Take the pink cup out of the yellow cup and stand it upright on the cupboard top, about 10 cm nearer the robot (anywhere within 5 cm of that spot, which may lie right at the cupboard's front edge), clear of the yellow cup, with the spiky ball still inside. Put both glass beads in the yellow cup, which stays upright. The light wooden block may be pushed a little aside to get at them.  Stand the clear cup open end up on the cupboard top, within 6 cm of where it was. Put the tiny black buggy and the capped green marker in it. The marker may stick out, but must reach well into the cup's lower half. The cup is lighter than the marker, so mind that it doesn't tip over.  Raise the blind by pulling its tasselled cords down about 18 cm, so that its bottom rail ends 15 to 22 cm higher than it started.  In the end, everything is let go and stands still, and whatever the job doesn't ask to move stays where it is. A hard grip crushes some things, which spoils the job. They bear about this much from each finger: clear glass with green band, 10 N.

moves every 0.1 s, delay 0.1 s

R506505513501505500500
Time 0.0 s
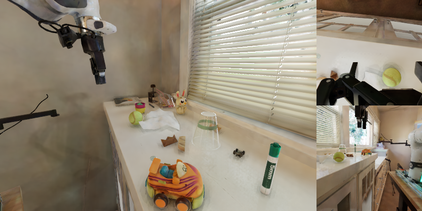C516 R452523389512599491452514586088e379444295

R511511526502509501500
R516514536502513501500
R520517543502515502500
R523518547502516502500
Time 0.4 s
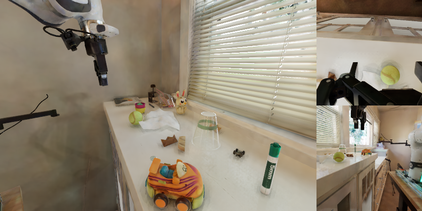C516 R453526395511599492458512590088e382443299

R525517546502516502500
R526516546502516501500
R527515546502516501500
R526514545502516500500
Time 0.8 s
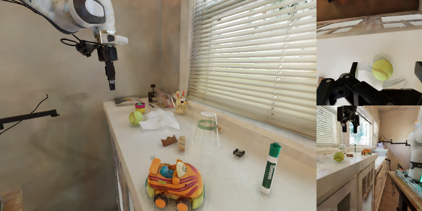C516 R458531407507599493472509596088e393444309

R526515546502516500500
R526515547502516500500
R525515546502516501500
R526515547502516501500
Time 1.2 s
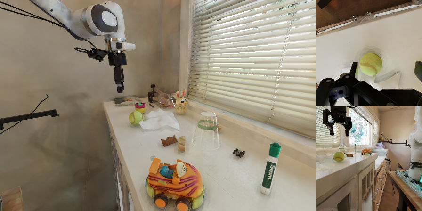C516 R463536419505600494487506599088e404446318

R526516547502516501500
R525516547502516501500
R523516548502516501500
R523516547502516500500
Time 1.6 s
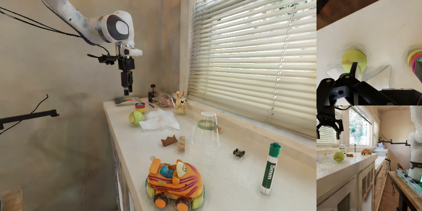C516 R469541431502600496502504600088e414451328

R522515544502515500500
R518510533501511500500
R517508528500510500500
R516506524500509500500
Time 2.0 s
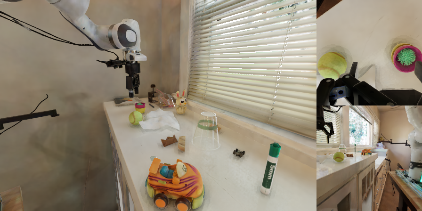C516 R473546442500600499514501599088e421458336

R514505520499509500500
R512504517499508500500
R511504514498507499500
R509503511498505499500
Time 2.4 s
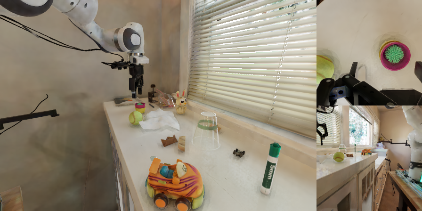C516 R476548449499600501522499598088e425463340

R509502509498505499500
R508502508498505499500
R508502507498505499500
R508502506498504499500
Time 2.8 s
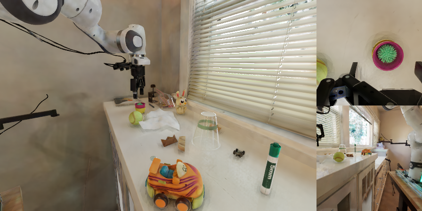C516 R478549452499600502526499597088e426465343

R506501503498503499500
R505500501498502499500
R505499498498502499500
R504498497498502499500
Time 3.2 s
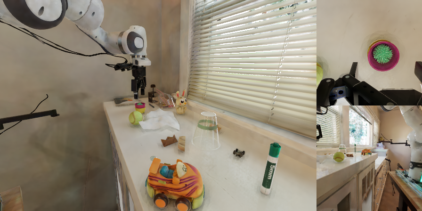C516 R479550454499600502527498596088e427467345

R504498497497502499500
R503498497497501499500
R503498498
hold
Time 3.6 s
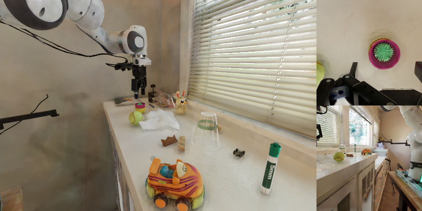C516 R479550453499600501528500596088e427467345

hold
hold
hold
hold
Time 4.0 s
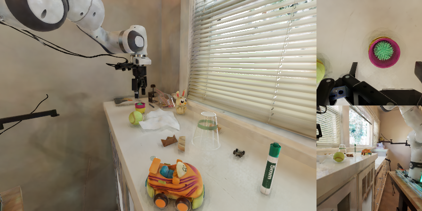C516 R480549453500600500528501596088e427468346

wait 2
R498509501
R496516503
R495522504
R496523504
R498517504
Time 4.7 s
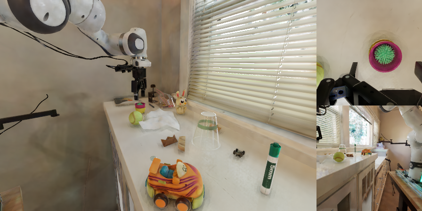C516 R479553454499600498528502596088e428469347

R499514502
R500511501
R500511500
R500512500
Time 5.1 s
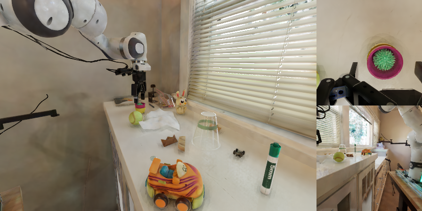C516 R478557454499600498528502596088e428471348

R500513500
R500513500
R500510500
R500507500
